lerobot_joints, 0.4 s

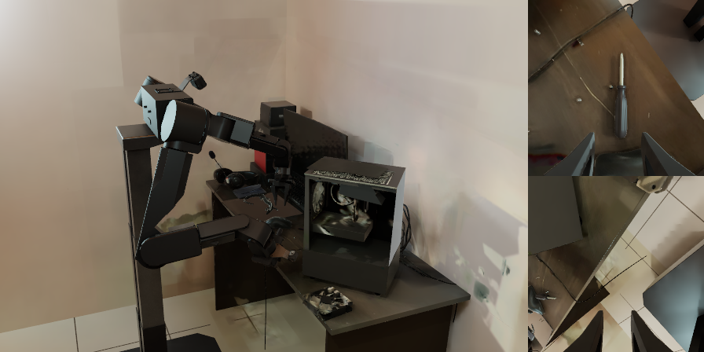R joints 20 13 -14 -116 -59 -43 65, 254 -289 135, 47 33 -82, -67 -47 -58, 21. L joints 58 -23 -75 55 -33 -72 38, 459 143 139, -26 -45 -86, -84 55 -4, 33. Camera -334 -1645 967, 35 87 -34, 93 -37 0
{"right_j1.pos": 20.3, "right_j2.pos": 13.1, "right_j3.pos": -14.4, "right_j4.pos": -115.9, "right_j5.pos": -58.9, "right_j6.pos": -43.2, "right_j7.pos": 65.0, "right_grip.pos": 21, "left_j1.pos": 57.7, "left_j2.pos": -23.3, "left_j3.pos": -74.6, "left_j4.pos": 54.6, "left_j5.pos": -32.9, "left_j6.pos": -72.2, "left_j7.pos": 38.5, "left_grip.pos": 33}

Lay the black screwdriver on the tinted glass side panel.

{"right_j1.pos": 20.3, "right_j2.pos": 13.1, "right_j3.pos": -14.4, "right_j4.pos": -115.9, "right_j5.pos": -58.9, "right_j6.pos": -43.2, "right_j7.pos": 65.0, "right_grip.pos": 20, "left_j1.pos": 55.2, "left_j2.pos": -16.8, "left_j3.pos": -80.6, "left_j4.pos": 41.4, "left_j5.pos": -36.6, "left_j6.pos": -63.9, "left_j7.pos": 43.1, "left_grip.pos": 34}
